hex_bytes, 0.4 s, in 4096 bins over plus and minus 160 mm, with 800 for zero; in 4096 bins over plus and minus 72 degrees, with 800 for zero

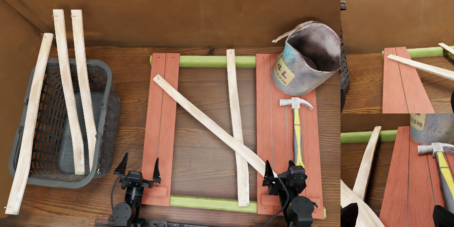R 237 958 78, -7 38 92, 99 12 3, 70. L -217 933 97, 17 4 99, 98 4 -17, 102. Camera 1128, -12 96 26, 99 13 0

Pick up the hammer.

81F90A84A77C6417E4506800800800800800800000
